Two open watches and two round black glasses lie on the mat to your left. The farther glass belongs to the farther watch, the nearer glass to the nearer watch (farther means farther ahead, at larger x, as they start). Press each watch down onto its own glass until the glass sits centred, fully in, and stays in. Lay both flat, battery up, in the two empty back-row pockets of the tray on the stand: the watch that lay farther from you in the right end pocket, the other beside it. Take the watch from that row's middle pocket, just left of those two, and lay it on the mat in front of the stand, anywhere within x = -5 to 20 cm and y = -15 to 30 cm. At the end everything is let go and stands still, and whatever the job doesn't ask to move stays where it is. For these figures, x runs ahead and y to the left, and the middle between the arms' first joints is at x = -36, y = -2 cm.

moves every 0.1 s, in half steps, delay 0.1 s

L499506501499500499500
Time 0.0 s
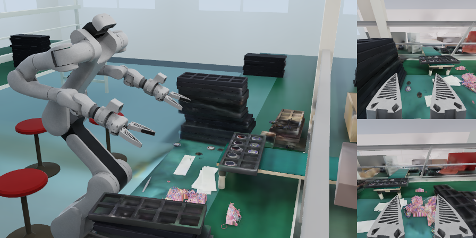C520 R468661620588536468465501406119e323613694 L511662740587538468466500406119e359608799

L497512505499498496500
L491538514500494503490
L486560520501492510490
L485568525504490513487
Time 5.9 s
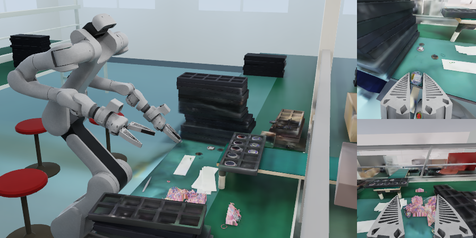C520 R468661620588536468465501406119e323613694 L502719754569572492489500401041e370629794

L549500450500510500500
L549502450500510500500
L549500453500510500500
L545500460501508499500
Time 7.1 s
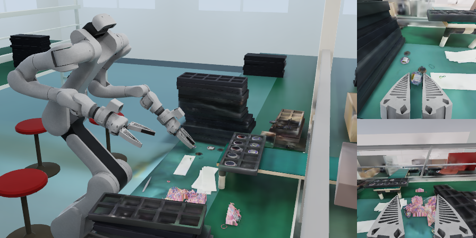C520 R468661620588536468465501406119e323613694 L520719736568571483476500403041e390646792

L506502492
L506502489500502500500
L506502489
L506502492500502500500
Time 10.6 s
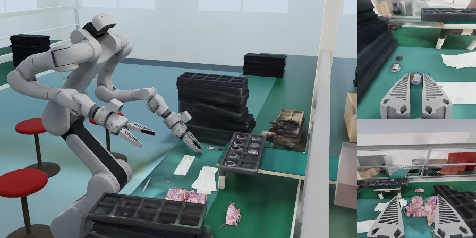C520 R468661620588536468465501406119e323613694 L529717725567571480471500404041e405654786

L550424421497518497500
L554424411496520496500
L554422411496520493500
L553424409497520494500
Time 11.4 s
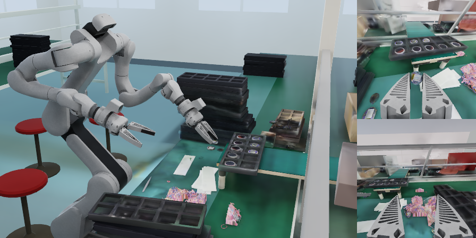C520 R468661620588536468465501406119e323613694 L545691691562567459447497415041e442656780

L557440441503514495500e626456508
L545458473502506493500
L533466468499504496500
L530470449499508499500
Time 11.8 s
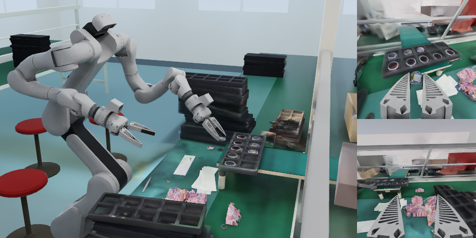C520 R468661620588536468465501406119e323613694 L553684682560567456441500419041e461650781

L533468435500510500500e575466476
L535470434500508500500e576460477
L550470445500504497500
L546472440499504499500
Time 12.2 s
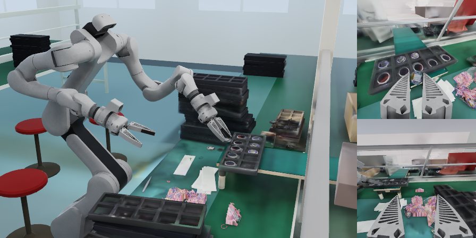C520 R468661620588536468465501406119e323613694 L559681669557567453436500423041e473644776

L542478436500504500500
L541480431e564448461
L541482431500502500500e564442464
L551484443501500501500
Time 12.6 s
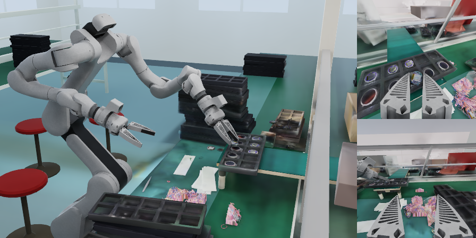C520 R468661620588536468465501406119e323613694 L566680656555569452434500425041e484636767

L546484437
L541484429500502500500
L524484455e534454472
L522484462499502501500e530454476
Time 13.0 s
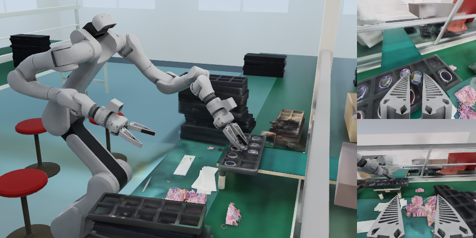C520 R468661620588536468465501406119e323613694 L572679644553570452433500426041e492627758

L533490465
L529488460
L514488471
L511494477500500500500e512472481
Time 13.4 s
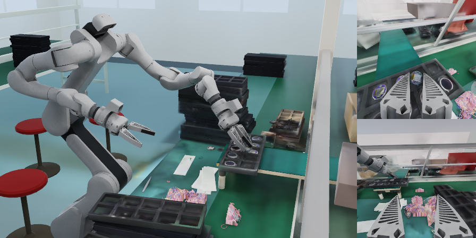C520 R468661620588536468465501406119e323613694 L577679640552571453433500426041e496620754

L508504476e512472481
L511500479
L507500481
L505500482
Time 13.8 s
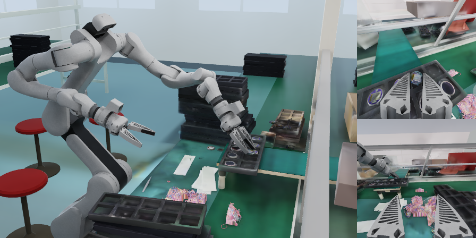C520 R468661620588536468465501406119e323613694 L579681636552571453433500426041e498617751

L504496486500502500500
L502498490
L500502494
L499506496
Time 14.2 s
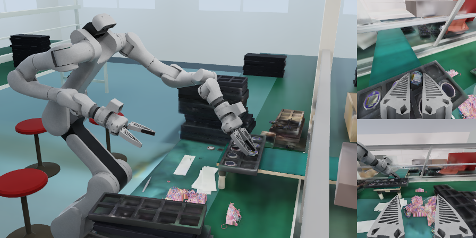C520 R468661620588536468465501406119e323613694 L579682635552572453432500426041e498615750

L499506496
L500504497
hold
hold
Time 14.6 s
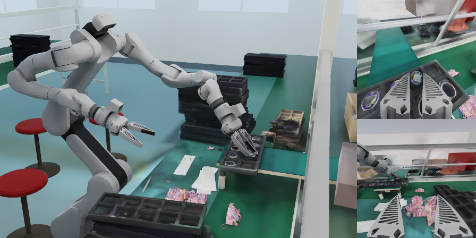C520 R468661620588536468465501406119e323613694 L579683635551572453432500426041e498616749

L500498497
L500498497
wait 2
L499506496
L497510494
L496512493
L497508494
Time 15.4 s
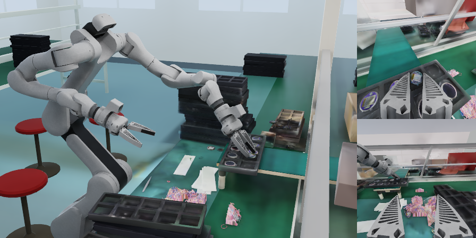C520 R468661620588536468465501406119e323613694 L579684634552571453432500426041e498616749

L497508497
L499510499
L499512499
L499512499
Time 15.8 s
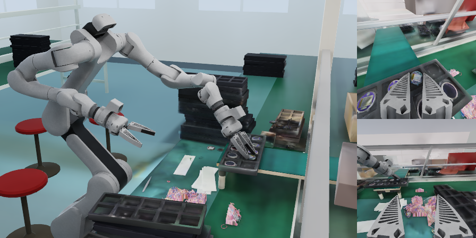C520 R468661620588536468465501406119e323613694 L579686634552571453432500426041e497616748

L499508499500500500514
hold
hold
L497502500499500501494
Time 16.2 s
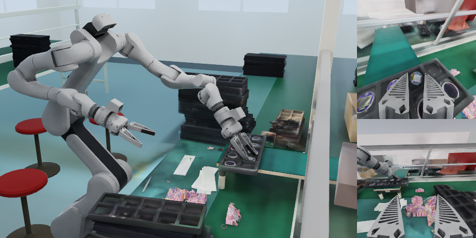C520 R468661620588536468465501406119e323613694 L579687634552571453432500426051e497616748

L497502500499500501494
hold
hold
hold
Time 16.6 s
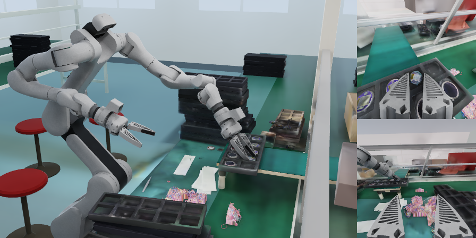C520 R468661620588536468465501406119e323613694 L579687634552571452432500426045e497616749

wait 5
L500486500
L500472500
L498456515501498499500
L494444529
L486468550501496499500
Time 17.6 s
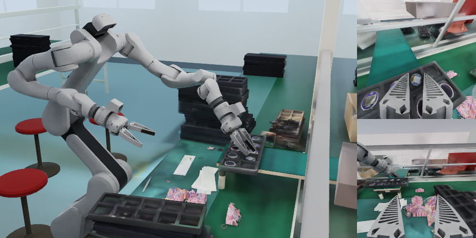C520 R468661620588536468465501406119e323613694 L578678636552571452433499426045e497618752

L482496567501494499500
L476512575503494500500
L476512575501494499500
L475512574501494499500
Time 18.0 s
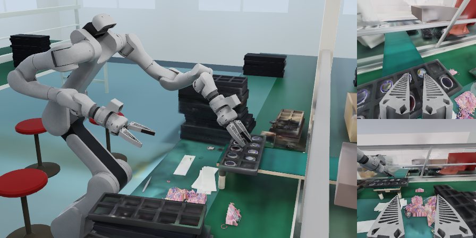C520 R468661620588536468465501406119e323613694 L575676649555570454437499423045e494624762

L473514575503494500500e475526562
L476510575501494499500e477518564
L484506578502492496500
L482508575501492499500
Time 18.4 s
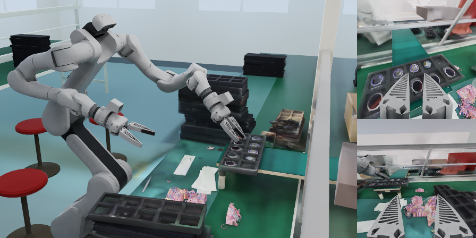C520 R468661620588536468465501406119e323613694 L570676664558569456440500420045e488630774

L476510572500494500500
L476512575501494499500
L476514575503494500500e470502565
L475518574503492500500e470498565
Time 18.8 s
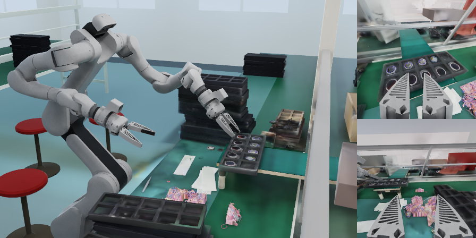C520 R468661620588536468465501406119e323613694 L565677677559569458443499418045e481634785

L484514578501490499500
L480522574501490499500
L478528571501490499500
L476534570501490501500
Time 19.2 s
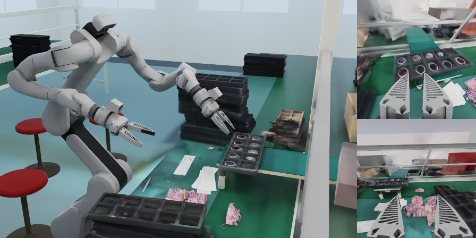C520 R468661620588536468465501406119e323613694 L562679691563568462449499414045e473634797

L478536571501490501500
L479538567501490501500
L478542565504490502500
L478544563504488502508
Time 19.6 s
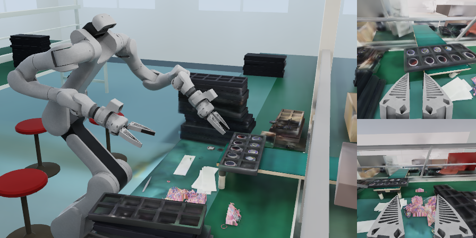C520 R468661620588536468465501406119e323613694 L558686705565568467456499410045e464634806

L480546561501488501508
L481548563501488501505
L478548563503488503500e441516518
L478548560503488503500e440520514
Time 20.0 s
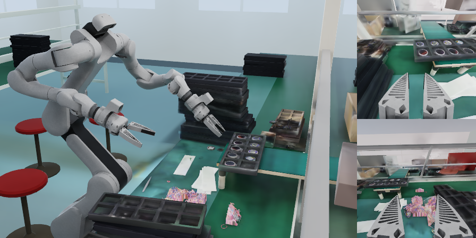C520 R468661620588536468465501406119e323613694 L556693718568569474464500407051e454635811

L472552555501490504500
L476548557500488503500
L478546560501488501500
L478546560501488501500e446508511
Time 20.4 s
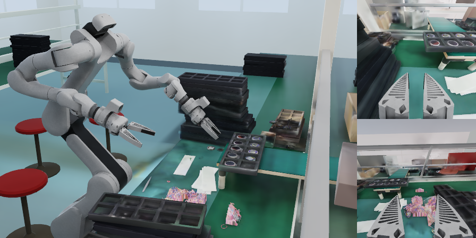C520 R468661620588536468465501406119e323613694 L551702729568570479471499404051e444637815

L480546561501488501500e444510507
L476548554501488504500
L479542548501490504500
L488530540501492501500
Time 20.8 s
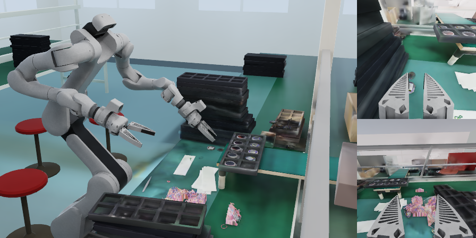C520 R468661620588536468465501406119e323613694 L548710739569571485479500402051e436637817

L491528529
L495528521500496500500e476510494
L496524517e479512492
L495520512
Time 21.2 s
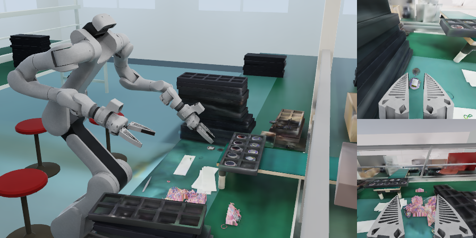C520 R468661620588536468465501406119e323613694 L547715743569571486481499402051e432637817

L495516512501496501500
L499512511
L500512508
L501514504
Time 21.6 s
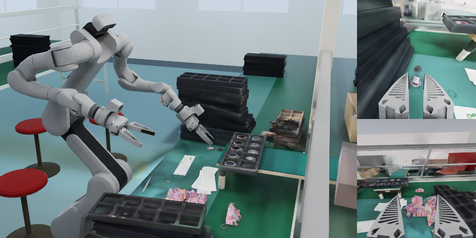C520 R468661620588536468465501406119e323613694 L547717745569571488483500402051e430638816

L499514501
L500512503
L501506501
L501504501
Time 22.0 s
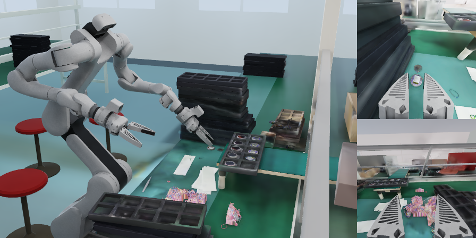C520 R468661620588536468465501406119e323613694 L546719745569572488483500402051e430638816

hold
hold
hold
hold
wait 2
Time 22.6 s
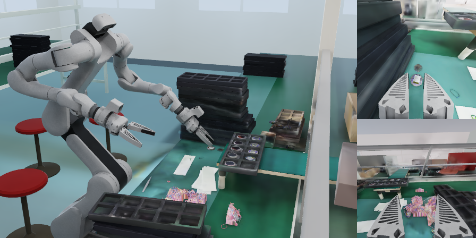C520 R468661620588536468465501406119e323613694 L546719745569572488483500401051e430639816

L499508499
L499514499
L499516499
L500514500
L500512500
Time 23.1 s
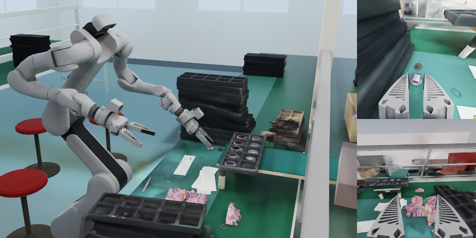C520 R468661620588536468465501406119e323613694 L546722745569572488483500401051e430639816

L501510501
L500506500
L500506500
L500510500
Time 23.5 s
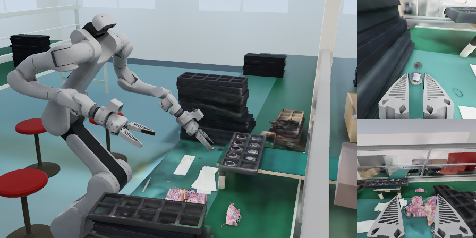C520 R468661620588536468465501406119e323613694 L546724745569571488483500401051e430639815

L500508500
L500504500500500500494
L501500501500500500494
L501500501500500500488
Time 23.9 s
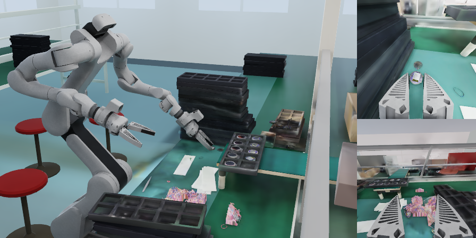C520 R468661620588536468465501406119e323613694 L546725745569572488483500401046e431640815

L500500500500500500488
L500500500500500500488
L501500501500500500488
L501500501500500500494
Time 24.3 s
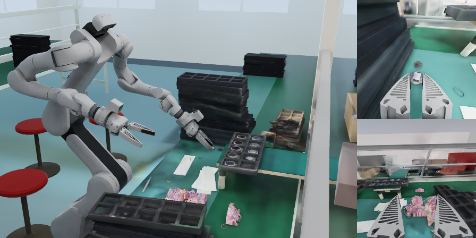C520 R468661620588536468465501406119e323613694 L546725745569572488483500401041e431640815

L500500500500500500494
L499500501500500500494
L499500501500500500504
hold
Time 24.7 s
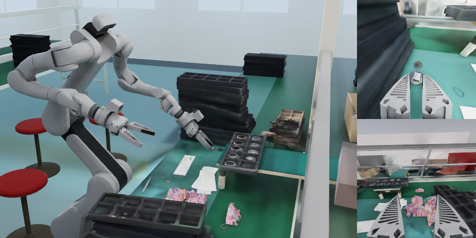C520 R468661620588536468465501406119e323613694 L546725745569571488483500401041e431639815

hold
L500488500
L500476500
L512472495500506500500
L523470490501512501500
L522480491500512500500
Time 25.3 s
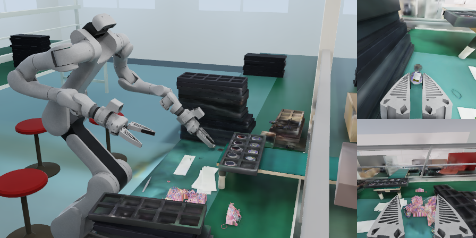C520 R468661620588536468465501406119e323613694 L549720745568572485479500402041e432638816

L516494494500508500500
L510504496
L510504496500504500500
L504504496
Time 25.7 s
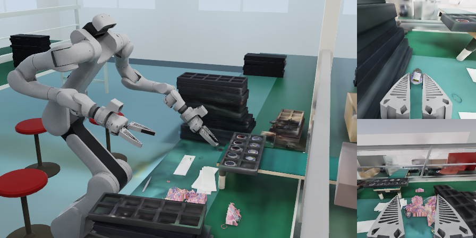C520 R468661620588536468465501406119e323613694 L551719743568571482475499403041e435636817

hold
hold
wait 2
L512502495
L520502493
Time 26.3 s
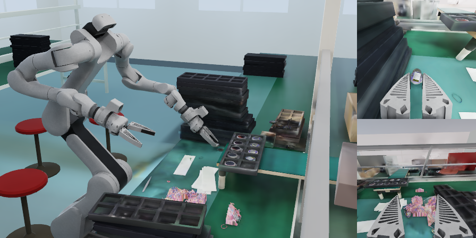C520 R468661620588536468465501406119e323613694 L552720743568571482475499403041e437636817

L529502490
L530506489
L529506490
L519504494
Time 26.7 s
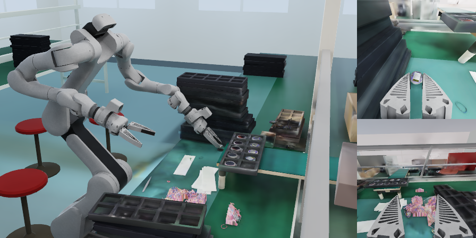C520 R468661620588536468465501406119e323613694 L558720741568571482475500403041e441638815

L507510496
L499516499
L499514499
L499512499
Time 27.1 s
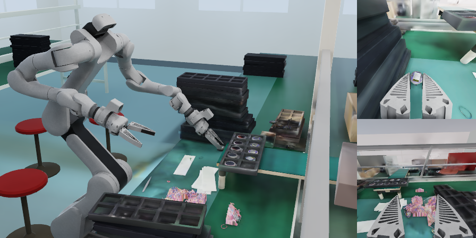C520 R468661620588536468465501406119e323613694 L559723741568571482475500403041e442638814

L499510499
L500510497
L500512497
L499510499
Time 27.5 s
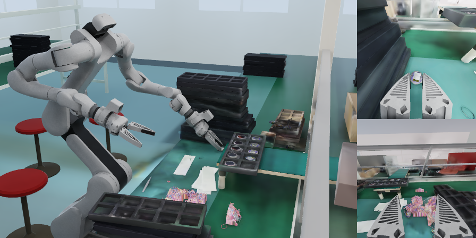C520 R468661620588536468465501406119e323613694 L559725741568571482475500403041e442639813

hold
hold
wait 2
L499488499
L499474499
